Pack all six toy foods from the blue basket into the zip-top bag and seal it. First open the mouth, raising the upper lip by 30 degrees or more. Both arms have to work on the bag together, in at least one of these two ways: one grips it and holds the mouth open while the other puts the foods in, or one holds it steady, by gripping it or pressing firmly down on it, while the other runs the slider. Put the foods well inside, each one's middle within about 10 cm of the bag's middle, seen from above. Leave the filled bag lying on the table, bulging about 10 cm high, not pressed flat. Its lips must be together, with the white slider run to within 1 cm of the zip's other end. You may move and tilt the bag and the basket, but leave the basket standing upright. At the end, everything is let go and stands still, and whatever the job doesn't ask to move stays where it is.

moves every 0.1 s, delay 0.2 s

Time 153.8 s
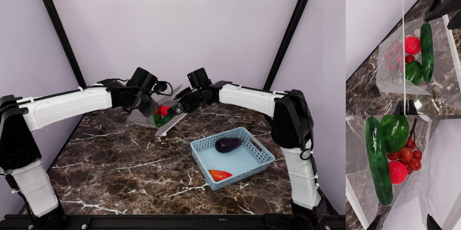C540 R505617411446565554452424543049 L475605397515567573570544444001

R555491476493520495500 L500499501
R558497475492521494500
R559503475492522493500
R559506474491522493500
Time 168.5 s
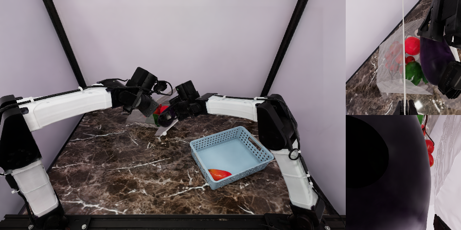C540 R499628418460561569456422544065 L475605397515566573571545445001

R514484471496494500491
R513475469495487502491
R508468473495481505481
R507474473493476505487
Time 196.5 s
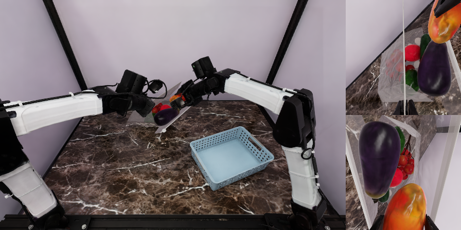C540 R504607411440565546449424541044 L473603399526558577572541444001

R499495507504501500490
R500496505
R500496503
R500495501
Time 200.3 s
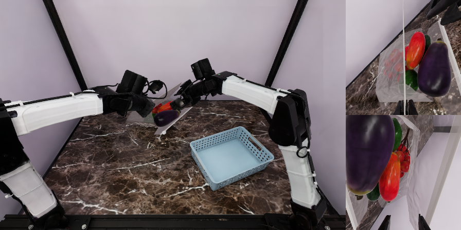C540 R503609415438562548448422535030 L473604398526559577572541444001

R505501494
R505500494
R504498495
R503494496
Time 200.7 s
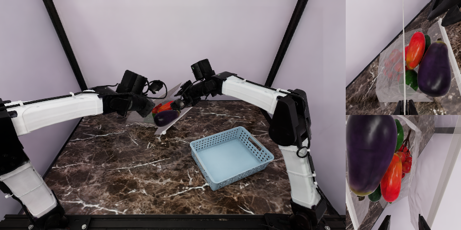C540 R503611414438563546447423535030 L473604398526559577572541444001

R501492498
R501494500
hold
R500503501
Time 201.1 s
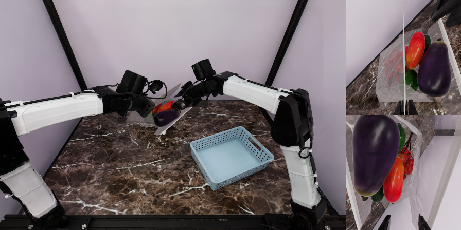C540 R504609413437563545448422535030 L473604399526559577572541444001

R500504501
R500504502
R500504501
R500503501
R500504501
R500503501
R500503501
R500503501
R500503501
R500503501
R500503501
R500503501
R514502495497503501500
R527500488494505502500
R539496482492506504500
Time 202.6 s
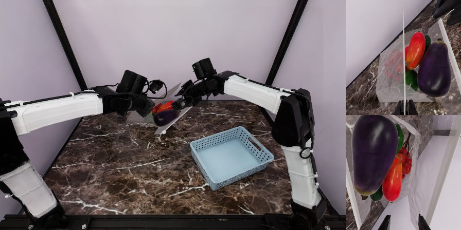C540 R504609413437563545447423535030 L473604399526559577572541444001

R531477486497506507500
R529467485498506510500
R527469483497507510500
R529481479494507509500
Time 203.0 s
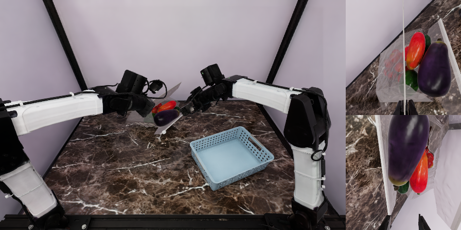C540 R517613409441568544449427545030 L473604399526559577572541444001

R519486484492508509500 L507505495505500507500
R510487492492510509500 L513511491509500513500
R500488496492510509500 L518518486513500519500
R498492496490511508500 L524524483514501523500
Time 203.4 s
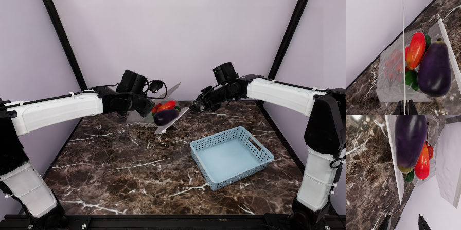C540 R525611404441568544457427554030 L473603399523557579572545447001

R498493495490512508494 L524529485515500525500
R498494495489512508494 L521531489517498526500
R498494495489513507493 L517533490518497526500
R499495494489513506500 L515533490518497526500
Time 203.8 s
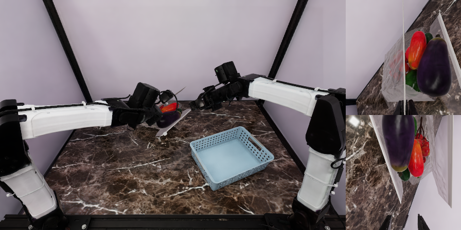C540 R526611404441568544468431565025 L482610392514547587557568454001

R499495495489513506500 L513531490518497526500
R498495495489513506500 L513529490518496526500
R497495495489513506500 L512530489516496524500
R496495496489513506500 L512532488514496521500
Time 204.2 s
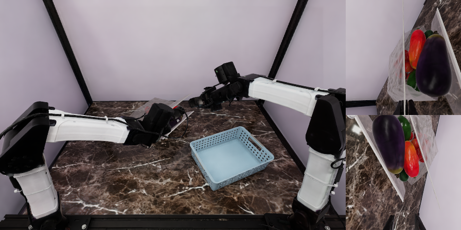C540 R526612403443570543479437575022 L488618389506534594540585467001

R496494497490513506494 L511533487512497519500
R495494498490514506494 L509532487511497518500
R495494499490514505494 L505524490508498514540
R494494499490514505500 L501517492504498510540
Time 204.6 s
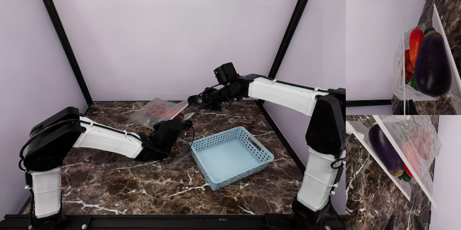C540 R527613402444572542491445583017 L493625387501522598527594478006

R493494500490513505495 L498513494501499507530
R493496501490513506500 L498518494498500508500
R493498501490513505500 L495520479497501509500
R493500501490513505500 L491521465496502510500
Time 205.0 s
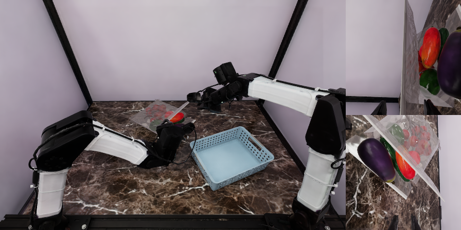C540 R527613401445573541501451587012 L493623387498516599529595485040

R493499501492511504500 L491519462496502509500
R492497501493510504500 L489509458497502506500
R492497501493510504500 L486499458498500502500
R492496502494509503500 L483500464498499502500
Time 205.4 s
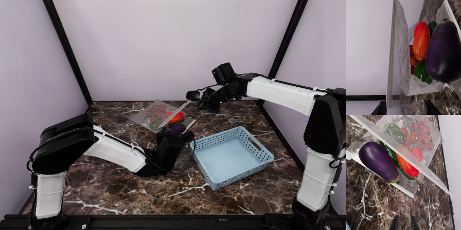C540 R527614401447575540512460591012 L492627378499518598522596483040

R492497502493510504500 L480498475493499501500
R492497502492511504500 L475498488487499499500
R492498502491512504495 L468495503481499497510
R491498502490513505495 L467491513476500493510
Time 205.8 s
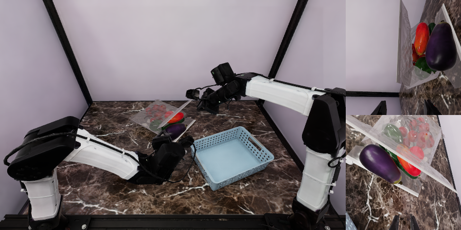C540 R526615401447576539520466592012 L489623369500519598526595482040

R490498501490513505500 L469490521473500491511
R491499500489513505500 L471495521470501491506
R490498500489513505495 L476503519468503492509
R490498501489513505495 L479510517466505492506
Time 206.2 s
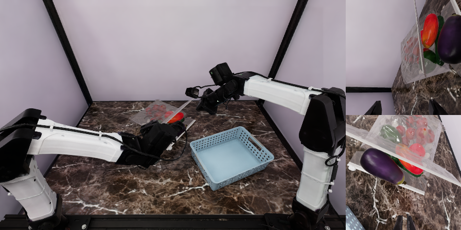C540 R525616401448577537531476592005 L479612377500534594540586469054

R487500501492511504500 L484517519467503490506
R483501500493509503500 L489520520467501488500
R479502499495508502500 L496525522468499486505
R476501501496507502500 L503534525468498486500
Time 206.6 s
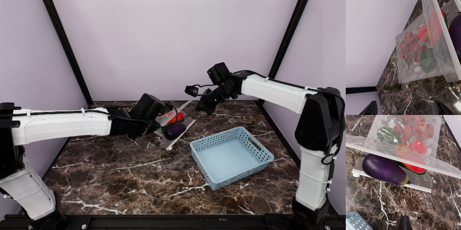C540 R524617401449578535541486590000 L472608388504554584551571452062

R475500502497507502500 L505545526467497487500
R475499503497507502500 L506548526466497487500
R474499504498508501500 L506544525467496485505
R474498504498508501500 L506539525468496484505
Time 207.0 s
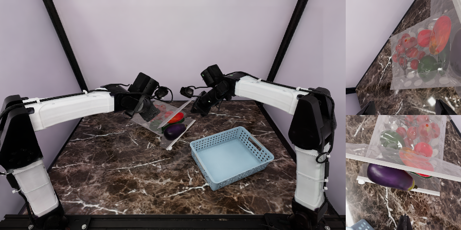C540 R517619401449579534546491589000 L473612404510570571566548442066

R473499503498507501500 L505537523468495483506
R474499503497507501500 L506537522467495483500
R475500503497507501500 L505541518466495483500
R475500502497508501500 L505544513465495483500
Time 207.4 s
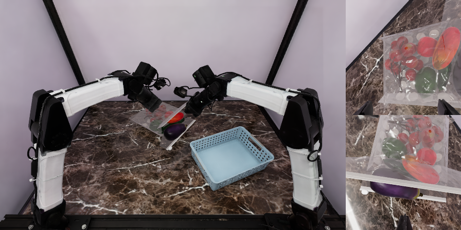C540 R511619401450580534549494587000 L473614418518578560575529441073

R475501501497508501500 L503550499470498488500
R474500501497508501500 L503552487475500493500
R474500501497507501500 L502554475479501497500
R475501501497507501500 L505550477484502498500
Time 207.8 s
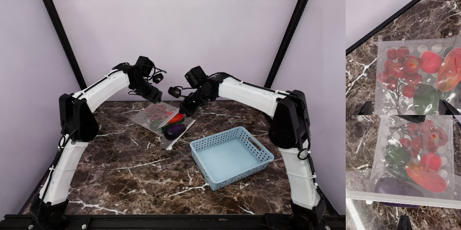C540 R504620402451580534554497584000 L473622429525584548581508442073

R483500500498506500500 L504549479487501498500
R489500500498505500500 L504537482491501497500
R494498499499504500500 L504525484494501496500
R496496501 L504510485496501495500
